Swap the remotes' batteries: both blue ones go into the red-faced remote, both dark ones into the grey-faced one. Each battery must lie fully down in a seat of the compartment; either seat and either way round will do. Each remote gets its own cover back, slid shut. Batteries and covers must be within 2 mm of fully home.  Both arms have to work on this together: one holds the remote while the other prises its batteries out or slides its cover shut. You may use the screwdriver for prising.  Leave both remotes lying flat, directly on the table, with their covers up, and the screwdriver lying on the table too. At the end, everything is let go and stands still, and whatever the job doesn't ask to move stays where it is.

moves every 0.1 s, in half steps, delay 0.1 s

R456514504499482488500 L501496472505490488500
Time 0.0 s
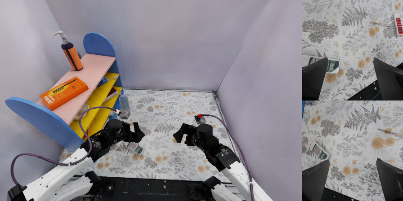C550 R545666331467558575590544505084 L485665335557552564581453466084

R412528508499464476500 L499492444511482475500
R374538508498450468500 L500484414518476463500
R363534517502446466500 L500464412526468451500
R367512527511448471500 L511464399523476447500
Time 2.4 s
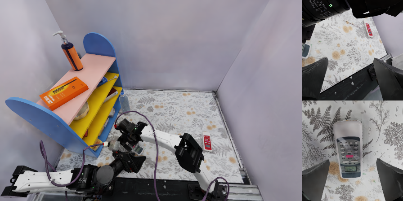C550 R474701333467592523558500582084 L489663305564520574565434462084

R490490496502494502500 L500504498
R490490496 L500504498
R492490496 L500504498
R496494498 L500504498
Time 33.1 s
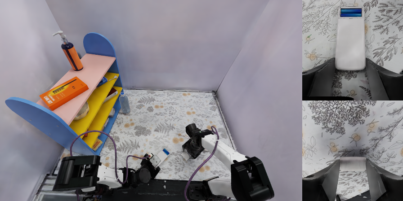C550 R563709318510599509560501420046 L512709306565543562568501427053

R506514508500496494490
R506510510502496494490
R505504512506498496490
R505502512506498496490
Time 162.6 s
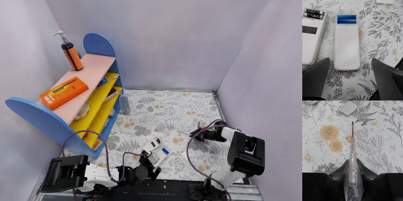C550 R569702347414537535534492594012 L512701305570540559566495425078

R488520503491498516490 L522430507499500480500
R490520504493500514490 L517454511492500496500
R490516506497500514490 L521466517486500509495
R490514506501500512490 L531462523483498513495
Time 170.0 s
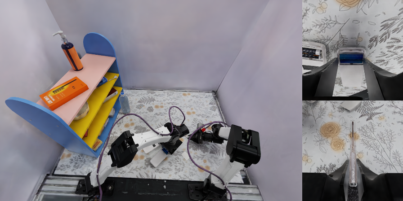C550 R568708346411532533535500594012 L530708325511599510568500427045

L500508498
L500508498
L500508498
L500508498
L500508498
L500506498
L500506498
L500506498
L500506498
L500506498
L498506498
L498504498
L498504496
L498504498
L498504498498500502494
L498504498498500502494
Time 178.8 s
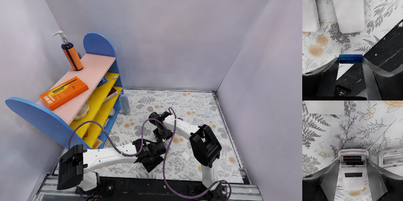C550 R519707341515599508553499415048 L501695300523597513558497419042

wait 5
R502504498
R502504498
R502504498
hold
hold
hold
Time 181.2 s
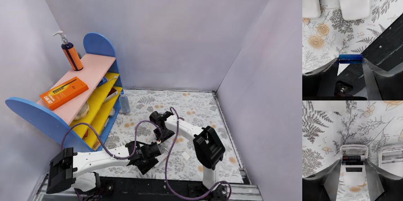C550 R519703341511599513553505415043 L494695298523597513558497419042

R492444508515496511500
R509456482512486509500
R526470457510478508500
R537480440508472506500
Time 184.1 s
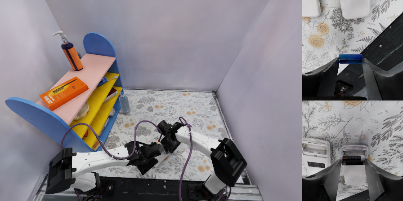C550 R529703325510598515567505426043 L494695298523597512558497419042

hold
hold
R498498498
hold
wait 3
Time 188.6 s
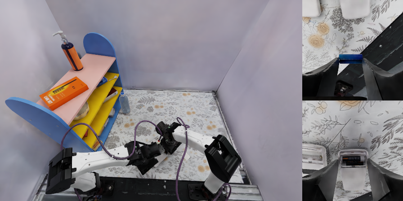C550 R529707325513599511567499426051 L494695298523597512558497419042

R492472504491494526500
R496482504485494527500
R502488508485496525500
R498490506489496521500
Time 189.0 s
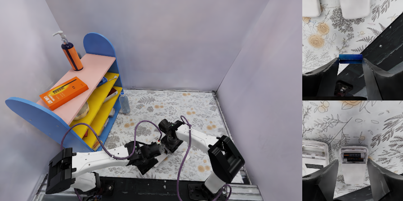C550 R530705325504600505567502426051 L494695298523597512558497419042

R494492504493494514500
R492494502496494510500
R492494502500496508500
R492494504500498506500
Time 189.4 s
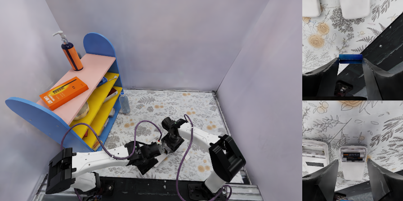C550 R530705325499600502568502427051 L494695298523597512558497419042

R494494506
R494494506
R496496508
R496496508
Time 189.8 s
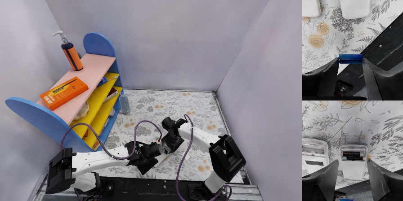C550 R530705325498600501568502427051 L494695298523597512558497419042

R496496506
R496496506
R496496506
R496496504
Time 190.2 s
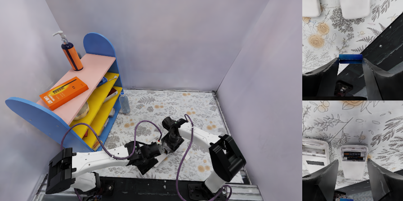C550 R530705326497600502568503427051 L494695298523597512558497419042

R496496504
R498498502
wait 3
R500500500500500500493
R500500500500500500493
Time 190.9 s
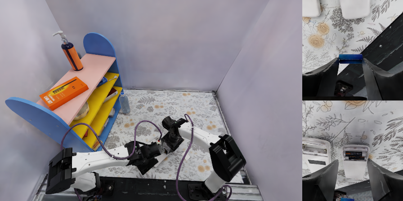C550 R529704326497600502568504427049 L494695298523597512558497419042

R500500500500500500486
R500500500500500500486
R500500500500500500486
R500500500500500500486
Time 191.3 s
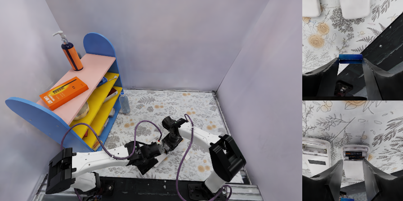C550 R529704326497600502568504427033 L494695298523597512558497419042

R500500500500500500489
R500500500500500500494
hold
hold
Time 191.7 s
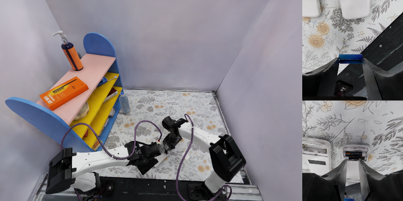C550 R529705326497600502568504427021 L494695298523597512558497419042

hold
R500508498498500498500
R502514496496500496500
R504518494494500494500
R504524494492500494500
R504524492492500494500
R504524494492500494500
R502518494494500494500
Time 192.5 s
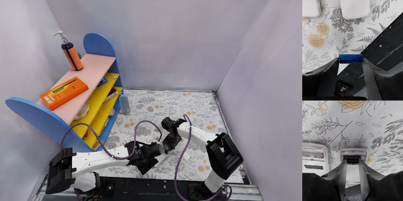C550 R530707325499600499568500427021 L494695298523597512558497419042

R502514494496500496500
R504512494
R506510494
R504510494
R504510494
R504510494
R506510496
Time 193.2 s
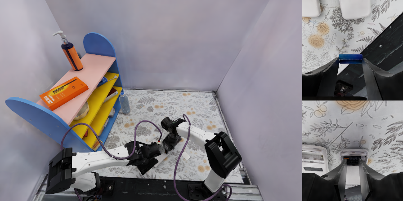C550 R530708325499600498568499427021 L494695298523597512558497419042

R506508496
R506506496
R504502496
R504500496
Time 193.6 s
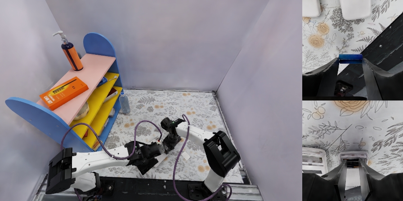C550 R530709325500600497568498427021 L494695298523597512558497419042

R504500496
R504500496
R504500496
R504500496
R506500498
R504500498
R504500498
hold
R502490500504500502500
R498478504508500504500
R496466506510500506500
R493456512514500509500
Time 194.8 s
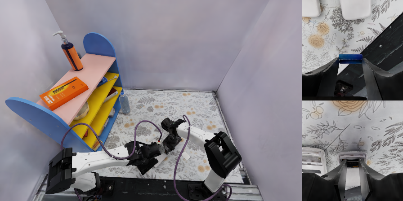C550 R530708325499600499568499427021 L494695298523597512558497419042

R491450514515500511500
R491448514517500511500
R489450513515500511500
R489450513515500511500
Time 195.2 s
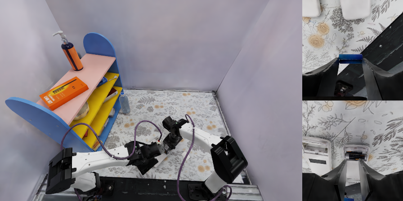C550 R529702326495600506568508427021 L494695298523597512558497419042

R492462510510500510500
R492472508508500506500
R488486501506502500500
R486494495506506496500
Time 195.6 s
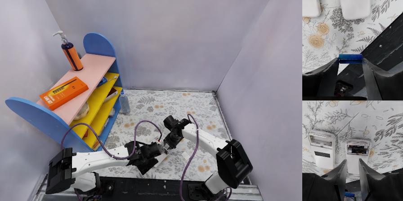C550 R529700327494599509568511427021 L494695298523597512558497419042

R486502491504504494500
R485506489500502494500
R490508492
R494512496498502496500
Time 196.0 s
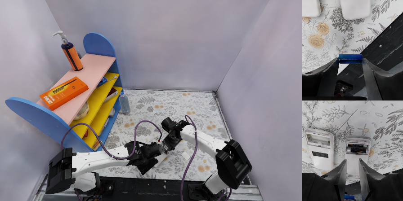C550 R528700325497599510568510427021 L494695298523597512558497419042

R496516498494502494500
R494520498494502494500
R494518500494500494500
R492508502
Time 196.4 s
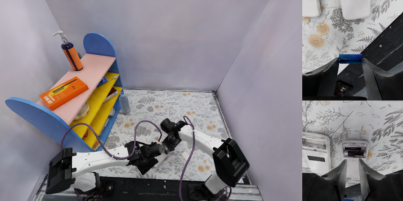C550 R529703324500600507567505426021 L494695298523597512558497419042

R492502502
R490498504
R490496504
R490496504
R490496504
R490496504
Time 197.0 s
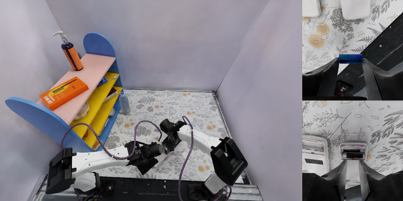C550 R529704324501600506568504427021 L494695298523597512558497419042

R490494506
R490492508
R492492508
R496496504
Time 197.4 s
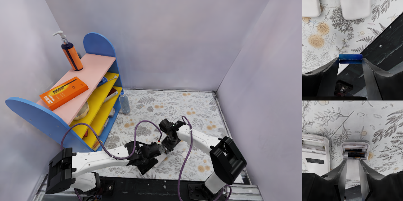C550 R528704324500600507568505427021 L494695298523597512558497419042

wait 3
R498500496
R498500494
R498500496
hold
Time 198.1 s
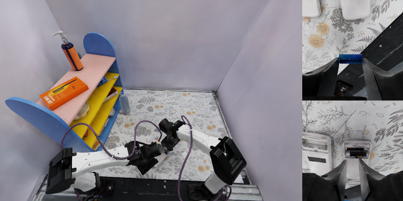C550 R527704324500600507568505427021 L494695298523597512558497419042

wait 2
R502508496498500498500
R504514494496500496500
R504514494
R504516494494500496500
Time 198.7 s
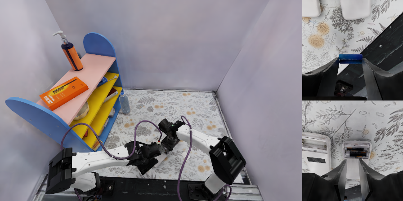C550 R527705324501600506568503427021 L494695298523597512558497419042

R506516494494500496500
R506516494494500496500
R506518494494500496500
R506518494494500496500
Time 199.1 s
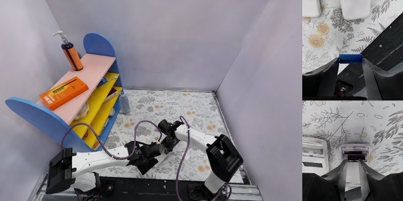C550 R527707324503600504568501426021 L494695298523597512558497419042

R506516494494500496500
R504514494
R504512494
R504510494
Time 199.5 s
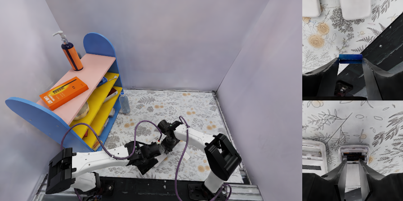C550 R528708323504600502568499426021 L494695298523597512558497419042

R504508496
R504504496
R504504496
R504504496
R504504496
R504504496
R504504496
R504504496
R504504496
R504504496
R502504496
R502504496
R502504496
R502502496
R502502496
R500490500502500502500
R498480502506500506500
R496468504508500508500
R494458506512500509500
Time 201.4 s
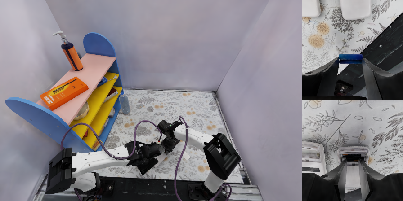C550 R528709323504600501568498426021 L494695298523597512558497419042

R490448510517500513500
R489442515519500515500
R489440517519500515500
R485440519519500515500
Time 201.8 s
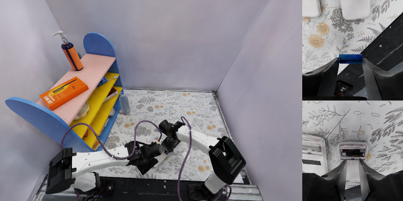C550 R528704323500600506568505427021 L494695298523597512558497419042

R511448511516500509508
R536452504514500503508
R566462499510502498521
R586472496508502492516
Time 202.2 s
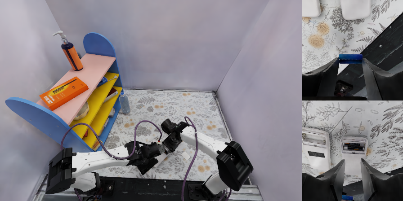C550 R531700322498600510567509426032 L494695298523597512558497419042

R588482498506502490511
R590488496505500488516 L515502525500502502500
R590488498505498488516 L531504551500506502500
R590488498507498486512 L546506572502508502500
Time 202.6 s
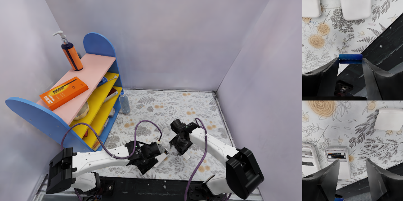C550 R545700320503600507564504423058 L496695301522597513559497419042

R592488498507500486517 L550506578502510502500
R592488498507502486516 L552504576502512500500
R590490498505504486511 L552500574502512500500
R562488503508500490500 L550502576500510500500
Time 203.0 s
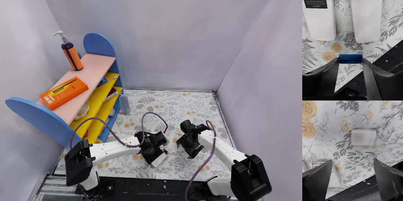C550 R556701318508600506561500421074 L502697312520597513558499418042

R534486506508496492500 L548502574500510502500
R514484509510494496500 L539504562498510504500
R509484512510494496500 L535506558498510504500
R509484512510496496500 L533506558496508506500
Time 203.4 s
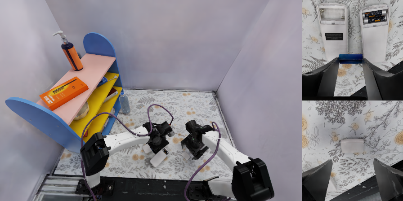C550 R562701318510599505560498420074 L512698326521597514556500417042

R507484512510496496500 L526504547496508506500
R507484512508498498500 L524506547496506506500
R502488510506498498500 L518506537496508506500
R500492508 L518504535496508504500
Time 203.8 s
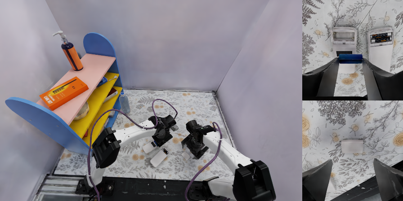C550 R563700318512599508561499421074 L517698335521597514555501416042

R498494508 L515508529496506504500
R498494510 L509512522494504506500
R496494508 L507514514494504506500
R496496508 L504514510494504506500
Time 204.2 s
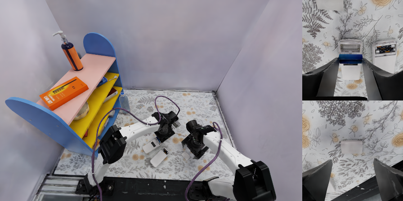C550 R563699319513599509561499421074 L521699341520597514554501416042

R498498504 L498516502494504506500
L496516498494502506500
L494518494494502506500
L494520494492502506500
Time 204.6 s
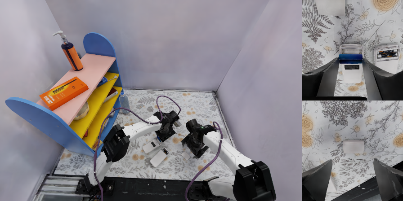C550 R563699319512599509561500421074 L521701342518597513554501416042

L494518494494502504500
L496512496494502504500
L496506496
L496504496
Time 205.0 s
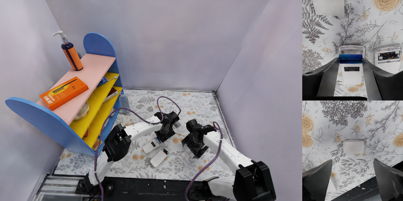C550 R563699319512599509561500421074 L521703342517598512554501416042

L496504494
L496502494
L496502496
L498502496
